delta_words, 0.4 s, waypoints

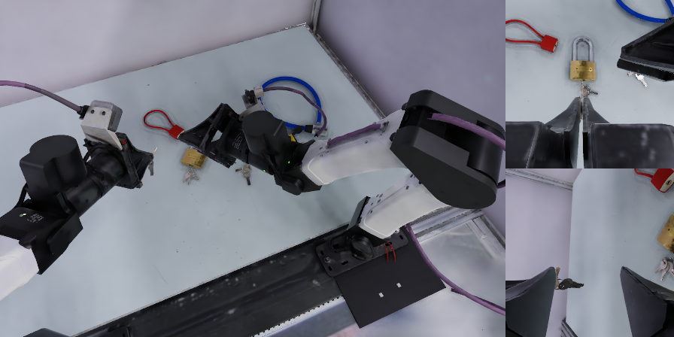R -131 547 397, -79 20 58, 37 91 19, 65. L -218 518 344, 33 35 88, 94 -15 -30, 1. Camera 700, -1 86 51, 100 1 0

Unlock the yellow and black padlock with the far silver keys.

R right 28 down 15 away 13 tipaway 10 ccw 4 tipright 23 open 1 L left 6 down 6 near 7 tipaway 1 tipleft 5 close 1
